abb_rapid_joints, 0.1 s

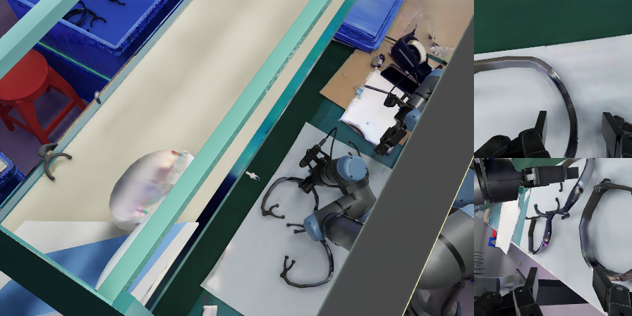R joints -118 -84 -144 -73 151 -53, 257 -274 151, 19 89 -42, 22 -45 -86, 54. L joints -118 -104 -129 -13 96 -19, 425 -95 76, 40 -9 -91, -16 -99 3, 53. Camera 294 561 1555, 23 -36 -90, -85 -53 0
T_ROB_R: MoveAbsJ [-118.1,-84.2,-143.7,-72.6,151.1,-52.8], vmax, fine, tool0;
T_ROB_R: g_MoveTo 54.3;
T_ROB_L: MoveAbsJ [-118.3,-104.2,-128.7,-13.2,96.5,-19.0], vmax, fine, tool0;
T_ROB_L: g_MoveTo 52.6;

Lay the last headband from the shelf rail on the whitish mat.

T_ROB_R: g_MoveTo 54.2;
T_ROB_L: MoveAbsJ [-116.3,-105.6,-126.1,-10.6,98.3,-12.6], vmax, fine, tool0;
T_ROB_L: g_MoveTo 52.4;
